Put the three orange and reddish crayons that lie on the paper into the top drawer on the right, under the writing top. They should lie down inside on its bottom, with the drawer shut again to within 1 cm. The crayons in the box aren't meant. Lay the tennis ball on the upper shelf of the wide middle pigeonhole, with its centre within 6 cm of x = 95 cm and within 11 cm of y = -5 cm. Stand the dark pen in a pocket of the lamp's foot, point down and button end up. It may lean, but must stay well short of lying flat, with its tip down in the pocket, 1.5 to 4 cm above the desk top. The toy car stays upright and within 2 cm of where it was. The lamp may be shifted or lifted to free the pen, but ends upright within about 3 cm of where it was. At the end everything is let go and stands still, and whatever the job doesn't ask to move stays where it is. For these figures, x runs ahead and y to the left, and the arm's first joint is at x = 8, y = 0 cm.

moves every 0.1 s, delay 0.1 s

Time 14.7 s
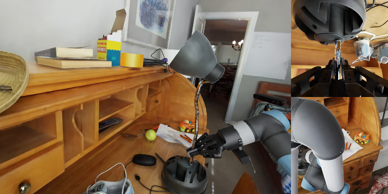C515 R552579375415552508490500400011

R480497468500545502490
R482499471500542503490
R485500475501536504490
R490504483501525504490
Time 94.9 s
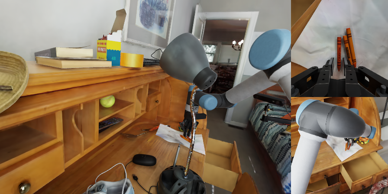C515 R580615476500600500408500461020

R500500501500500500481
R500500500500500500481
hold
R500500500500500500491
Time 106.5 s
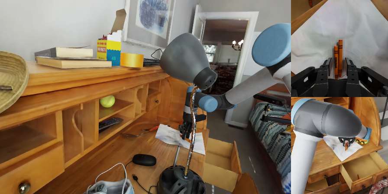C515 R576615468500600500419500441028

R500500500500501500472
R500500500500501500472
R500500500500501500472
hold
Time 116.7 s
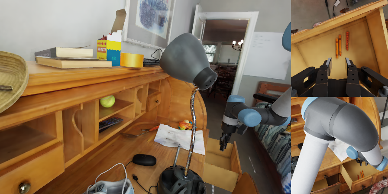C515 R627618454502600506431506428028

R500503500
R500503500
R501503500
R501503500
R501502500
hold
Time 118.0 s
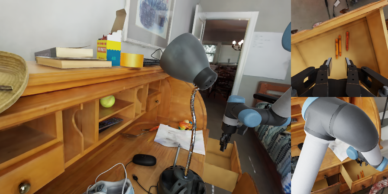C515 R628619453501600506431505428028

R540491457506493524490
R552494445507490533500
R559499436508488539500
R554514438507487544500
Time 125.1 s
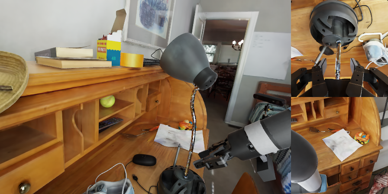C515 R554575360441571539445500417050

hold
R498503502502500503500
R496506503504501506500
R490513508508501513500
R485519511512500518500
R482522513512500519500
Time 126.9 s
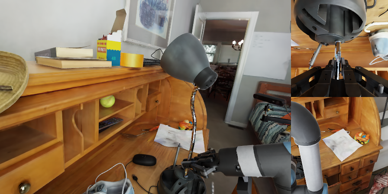C515 R547583366428550548444500417011

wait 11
R500497500
R500493500
R501488502500496500490
R503483504500493500490
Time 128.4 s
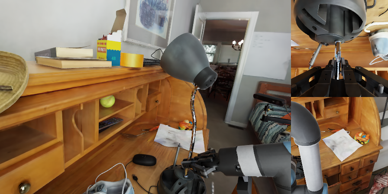C515 R547582366428550548444500417011

R507483510500484500490
R510485515500476501490
R514489520501468501490
R516491524501463501490
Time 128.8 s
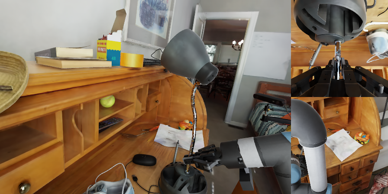C515 R548580368423552537457500410011

R518492527501460502490
R519493528501460502490
R516492522501468503490
R514492522501470503490
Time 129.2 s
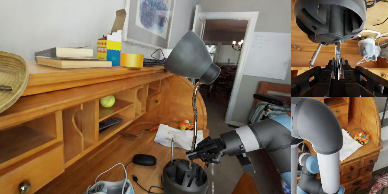C515 R552580374415553509489499401011

R511492518501476503490
R511494519501475503490
R509493516500479502490
R511494520500474502490
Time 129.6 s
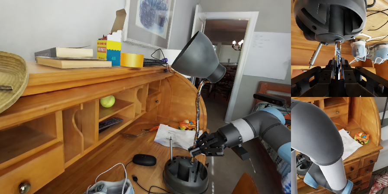C515 R555579379415551491510499401011

R512495522500471502490
R511494519501474502490
R513494522501470502490
R514493525501466502490
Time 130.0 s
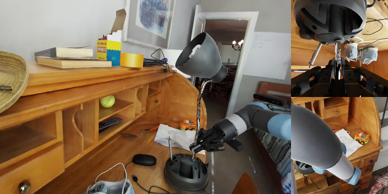C515 R558579384418551473531499405011

R516494529501462501490
R517494531500459501490
R517495532500458501490
R516496531499458501490
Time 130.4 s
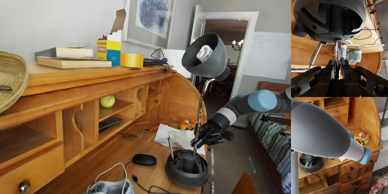C515 R562579391431551449559500419011

R514500527499464501490
R511503522499470501490
R507507515500479501490
R504510509500487501490
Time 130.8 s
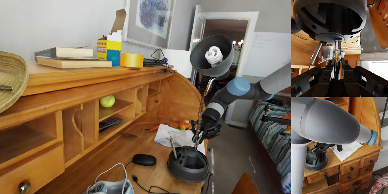C515 R565579398448550431580500439011

R502510505500493500490
R501509502500496500490
R500506500
R500503500
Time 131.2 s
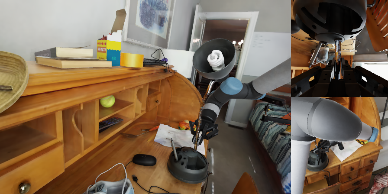C515 R566582399452550428583500444011

hold
hold
hold
hold
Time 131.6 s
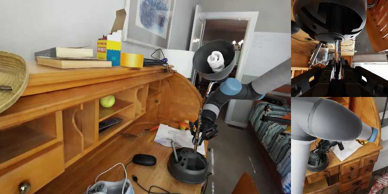C515 R565582399452550428583500445011

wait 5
R500501500
R500502500
R500503500
R500503500
R500503500
R500503500
R500502500500501500539
R500502500500501500539
R500501500500500500539
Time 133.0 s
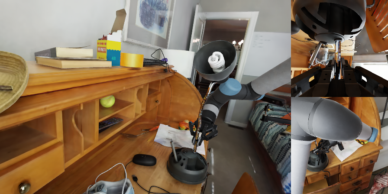C515 R565582399452550428583500445011

R500501500500500500539
R500501500500500500531
R501500500500500500516
R503497504
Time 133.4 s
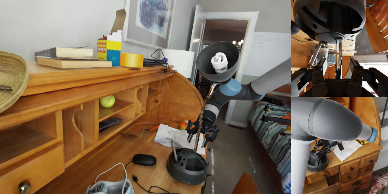C515 R565583399452550428583500445050

R506494508
R514487519
R520480528
R525474536
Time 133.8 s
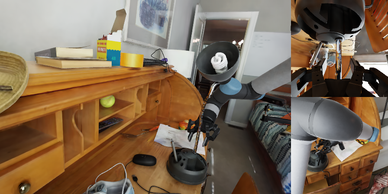C515 R567581402452550428583500445050

R529471541
R526474537
R522478531
R515485522
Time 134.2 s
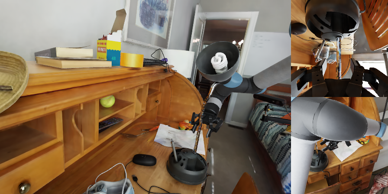C515 R573575411452550428583500445050

R510490513
R505494507
R503497504
R502498502
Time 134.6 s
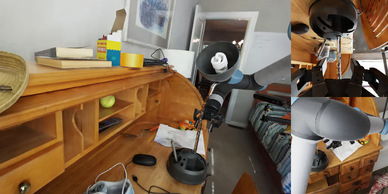C515 R575572414452550428583500445050

R501499501
hold
hold
hold
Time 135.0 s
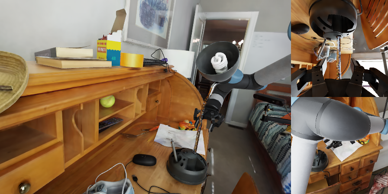C515 R576572414452550428583500445050

hold
hold
hold
hold
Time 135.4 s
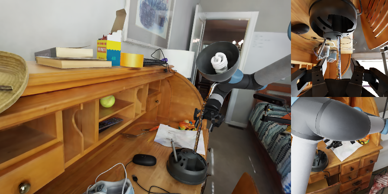C515 R576572414452550428583500445050

hold
hold
hold
hold
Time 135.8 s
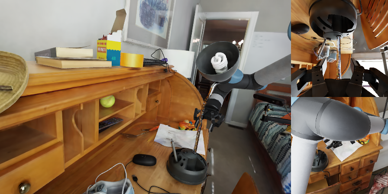C515 R576572414452550428583500445050

hold
hold
hold
hold
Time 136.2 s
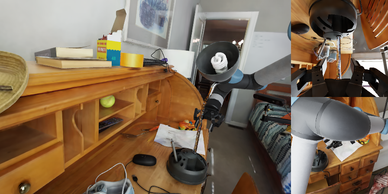C515 R576572414452550428583500445050

done
